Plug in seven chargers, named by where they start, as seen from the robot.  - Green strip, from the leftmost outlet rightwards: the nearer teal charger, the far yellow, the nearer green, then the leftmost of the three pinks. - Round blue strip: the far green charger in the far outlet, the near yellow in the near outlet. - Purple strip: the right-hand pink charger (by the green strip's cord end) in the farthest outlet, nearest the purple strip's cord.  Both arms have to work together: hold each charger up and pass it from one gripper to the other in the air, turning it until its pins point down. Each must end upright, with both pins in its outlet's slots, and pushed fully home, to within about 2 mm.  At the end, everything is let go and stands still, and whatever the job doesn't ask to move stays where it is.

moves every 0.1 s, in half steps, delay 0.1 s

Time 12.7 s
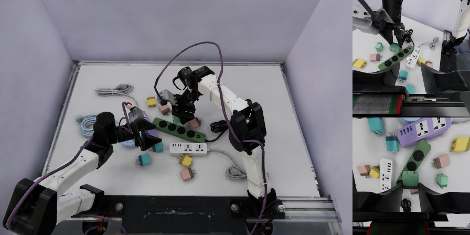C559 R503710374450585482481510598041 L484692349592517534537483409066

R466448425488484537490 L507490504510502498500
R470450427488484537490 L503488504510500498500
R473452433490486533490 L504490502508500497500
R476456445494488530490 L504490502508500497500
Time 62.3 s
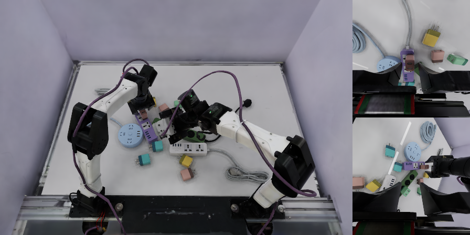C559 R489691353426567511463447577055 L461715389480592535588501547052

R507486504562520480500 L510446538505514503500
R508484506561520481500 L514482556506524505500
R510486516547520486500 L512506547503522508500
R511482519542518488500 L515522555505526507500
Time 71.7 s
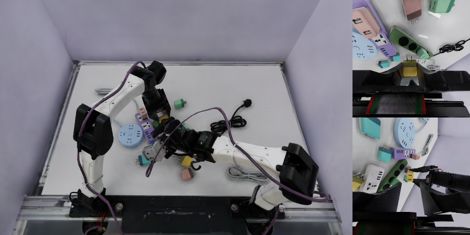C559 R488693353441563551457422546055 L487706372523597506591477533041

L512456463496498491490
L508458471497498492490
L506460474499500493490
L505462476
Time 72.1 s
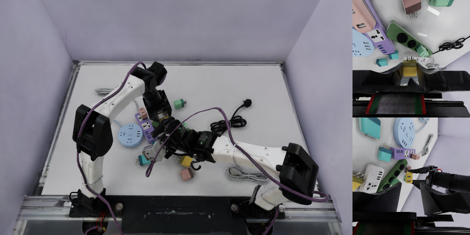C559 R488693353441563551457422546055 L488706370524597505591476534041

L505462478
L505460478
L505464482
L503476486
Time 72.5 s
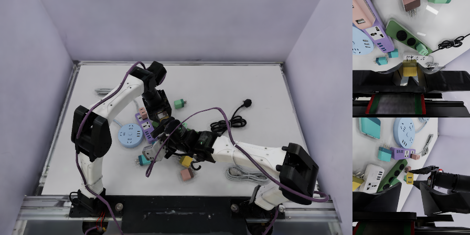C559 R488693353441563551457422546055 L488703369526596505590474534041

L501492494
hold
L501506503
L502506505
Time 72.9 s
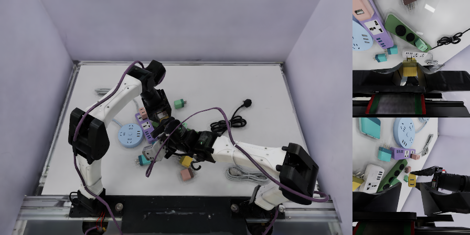C559 R488693353441563551457422546055 L488700367527596505590473534041

L502506505
L502506505
L502506505
L502506505
L502504505
L502506505
L500506504
L501506503
L501504503
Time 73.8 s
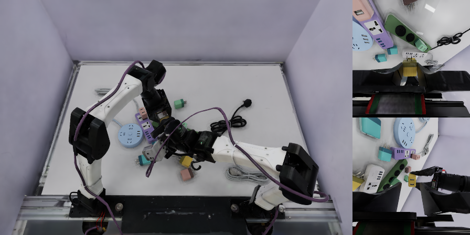C559 R488693353442563551457422546055 L488700367527596505590473534041

hold
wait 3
R497502505
R496506512
R495512524
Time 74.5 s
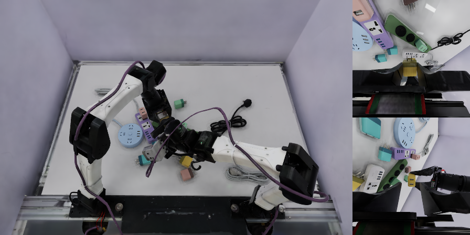C559 R488693353442563551457422547055 L489701367527596504590473534041

R493518532501500503500
R487520534
R485520526
R483520521
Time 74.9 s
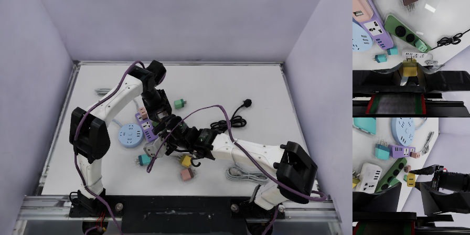C559 R489694357442563552458422547055 L489701367527596505590473534041

R484516519501498503500
R486518522
R486518522
R488516519
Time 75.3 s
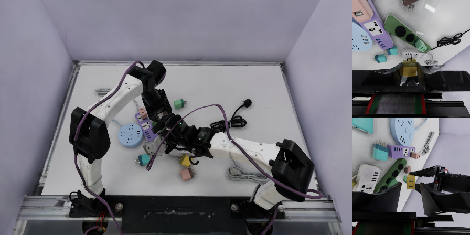C559 R488696359441563551459422547055 L489701367527596505590473534041

R487514516
R487514516
R488512514
R489512512
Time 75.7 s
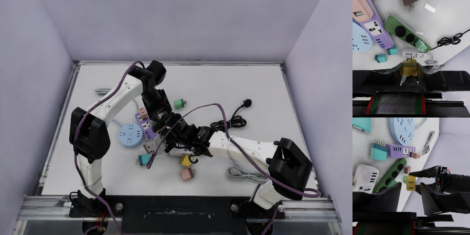C559 R488697361441562551459422547055 L489701367527596505590473534041

R489508508
R489508508
R489508508
R489508508
R492506507
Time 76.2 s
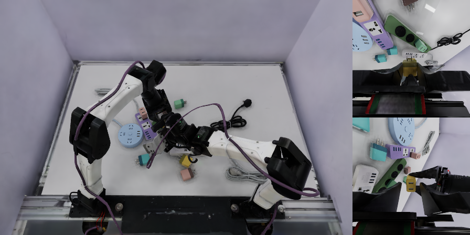C559 R488697361441562551459422547055 L489701367527596505590473534041

R496502504
R496496503
R497496501
hold
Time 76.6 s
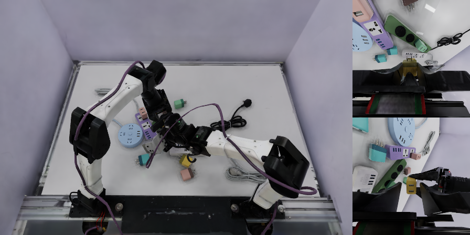C559 R487698362441562551459422547055 L489701367527596505590473534041

hold
hold
hold
R501502498498500499460
R501502498498500499460
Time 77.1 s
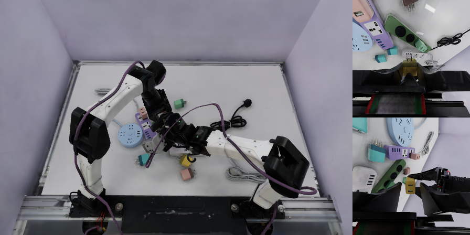C559 R487698362440562552459421546049 L489701367527596505590473534041

R501502498498500499460
R500502500500500500475
R500502500500500500475
R500500500500500500475
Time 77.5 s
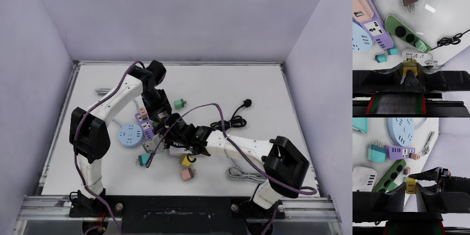C559 R487698362440562551459422547026 L489701367527596505590473534041

L498500499500500500523
L498500499500500500523
L498500499500500500522
hold
hold
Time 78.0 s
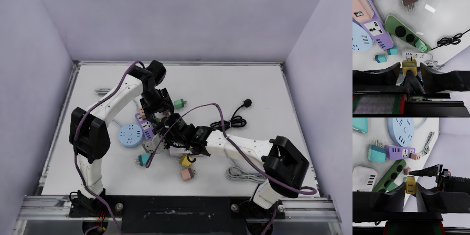C559 R487698362440562551459422547026 L489701367527596505590473534063

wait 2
L496490500
L492480503
R501500503495504502490 L481460511
R502502505490508502490 L470442514501502498500
R504502511479516505490 L448444523506508492500
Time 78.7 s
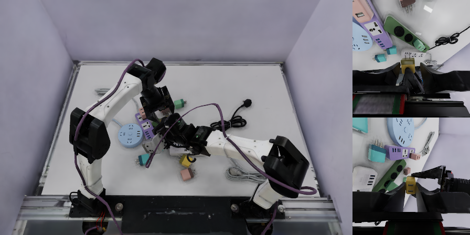C559 R486698362440562551459422547026 L489697369528596507590471533063

R504506513470524507490 L427460530508514488500
R508512515462530510490 L416476534513520482500
R511518514455532509490 L419472535522528475500
R512522506462526505490 L446472522522526475500
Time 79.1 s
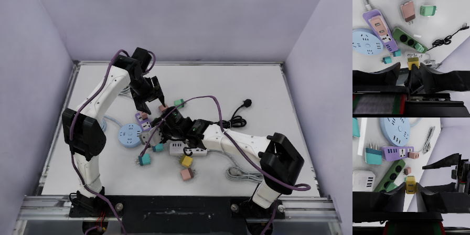C559 R485696366443565550467426558026 L478692376533594511589465529063

R514524503459528506490 L452464528529530470494
R513524500459530506490 L455460536532532467494
R512520499463526506490 L463466528529530470495
R512518504461528507490 L452466538531528469500
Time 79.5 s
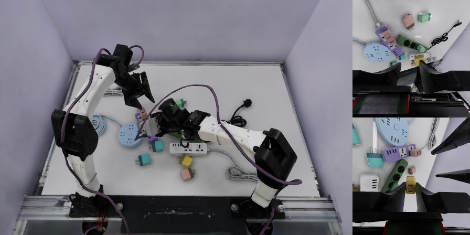C559 R486698368446570547478435573026 L469690381544588517587453517058

R513520502458528508490 L451466536534532468500
R511518501463524506490 L463468528531528471500
R512518499462526505490 L455468536531528469493
R513520497457528505490 L455470540532532467493
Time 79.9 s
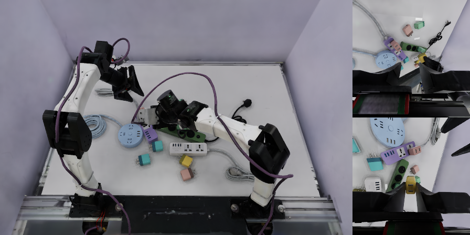C559 R486698371449575542490446583026 L460687387555580523582443503057

R509518496463524506490 L467474535529530470495
R512518499459528506490 L457478541529530470500
R513522496454530506490 L455482536526532466500
R509518500449534508490 L464480531525530468500
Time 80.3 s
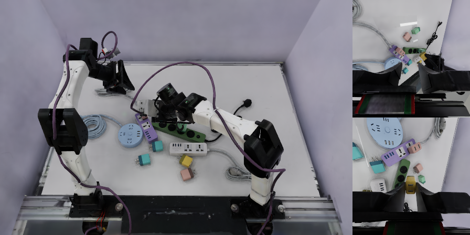C559 R487699374451579537502459591026 L452684394566570528575435486052

R511520501446538509490 L470482520519524471500
R515522496445538508490 L489488499511518479500
R514522494445538508490 L506484492506514483500
R513526488449532508490 L510486489503510486500
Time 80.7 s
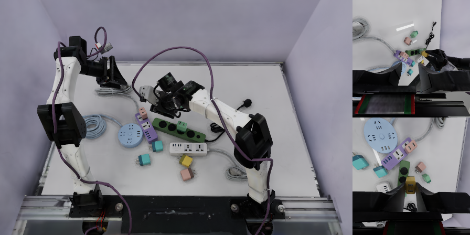C559 R487700378452582529520478595026 L446683399573562528568431474052

R511530483454528506490 L508488493500508487500
R510540476465518503490 L507490495500506487500
R508544475475512501490 L506490496499506488500
R507544477482506500490 L504496496498504490500
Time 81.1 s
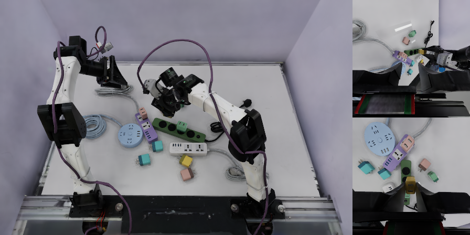C559 R488703380452585522533494594026 L446682399576560527565430471052

R512546477487504500490 L502498496499502493500
R512540481489502499490
R513530484493502501490
R513518488495502502490
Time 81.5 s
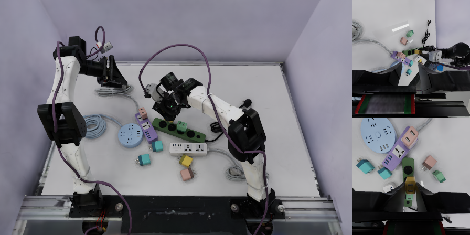C559 R489709378454587519534498594026 L447681398578557526562428470052

R513516487 L499504497
R513510487
R512504486
R512500486 L499496502
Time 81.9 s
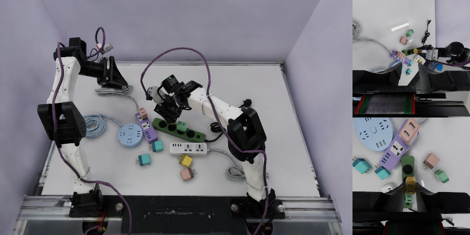C559 R490713377454587518535499594026 L447682398579557525562427471052

R510494485 L498496504
R509488487 L499494502
R509486487 L499496502
R509486487 L499496502
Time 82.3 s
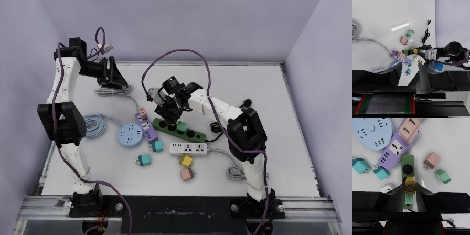C559 R491715377454587518535499594026 L447682398579557525562427471052

R509486487 L500496500
R509486487 L498496499
R506486488 L498496499
R505488491 L499496497
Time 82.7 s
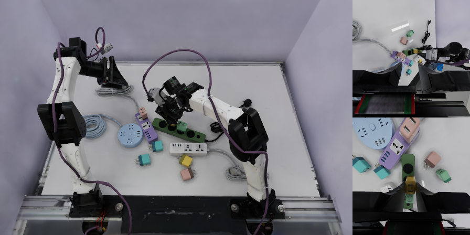C559 R491714377454587517535500594026 L447682398578557525562427471052

R501494494 L499496497
R503502495 L499496497
R502506496 L498496499
R501506498 L498496499
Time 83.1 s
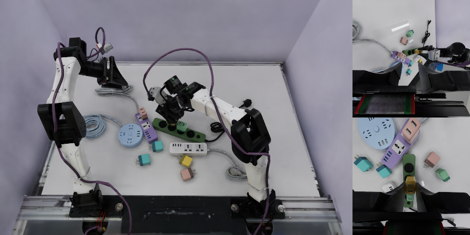C559 R491712376452586518534500594027 L447682398579557525562427471052

R501506498
R501504498
R501504498
R501504498
R500504500
R500504500
hold
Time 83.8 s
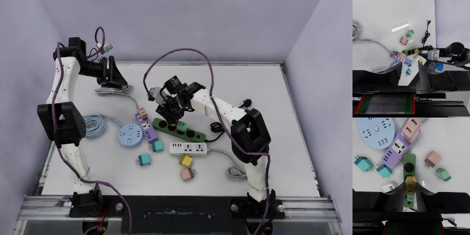C559 R492712376453586517535500594027 L447681398578557525562427471052

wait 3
R502504501
R502506501
R504508500502500501490
R504510500
R504512500
R502504505
R498498508504502504490
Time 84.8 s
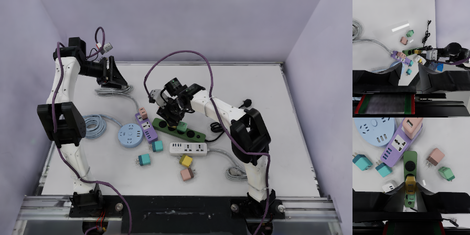C559 R492715374454587516535501594027 L447682398578557525562427471052

R499498506
R500498504
R500498504
R503498504
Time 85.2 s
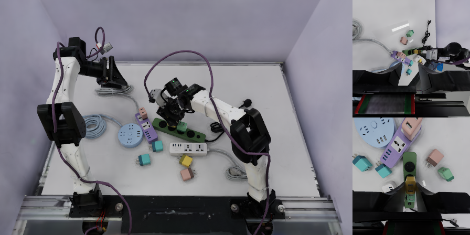C559 R492715375453587517535501594027 L447681398578557525562427471052

R501494503
R501490503
R499488502
R499492502
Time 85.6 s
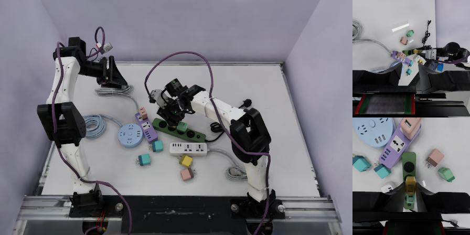C559 R492716375453587517536501593027 L447681398578557525562427471052

R499498502
R499506502
R499514502
R499510502
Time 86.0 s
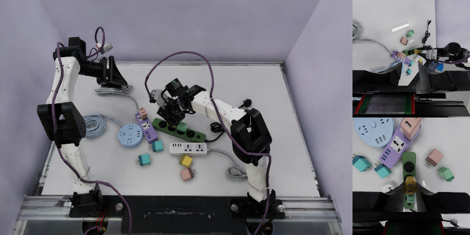C559 R492716375453586517536501593027 L447681398578557525562427471052

R499508502
hold
hold
hold
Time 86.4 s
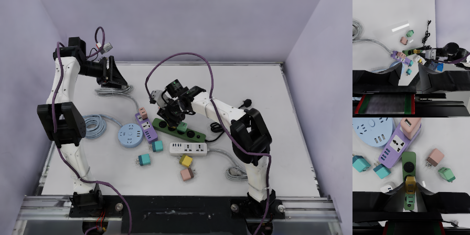C559 R492717375452586518536501593027 L447681398578557526562428471052

R499504502
R500508500
R500512500
R500512500
R513532488496500496490
R522554480488500487490
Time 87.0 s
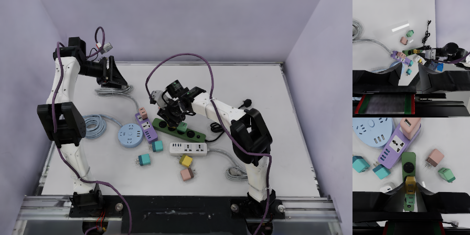C559 R492717375452586518536500593027 L447681398578557526562428471052

R526562475486502484490
R531574471481502479490
R536584464478502478490
R542594461475502474490
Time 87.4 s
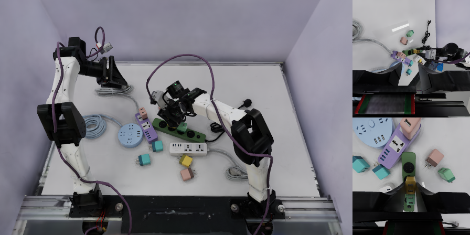C559 R492717375451585519536499593027 L447681398578557526562428471052

R547600456472502470490
R551608452469502469490
R556616447466502465490
R558624442465502462490
R557624444464502464490
R557622446466502465490
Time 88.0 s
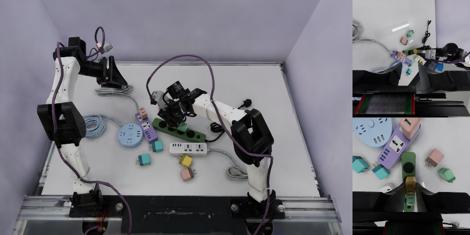C559 R493718375451585519536499593027 L447681398578557526562428471052

R557622444464502464490
R500500500500500500490
R500500500
hold
R501504498
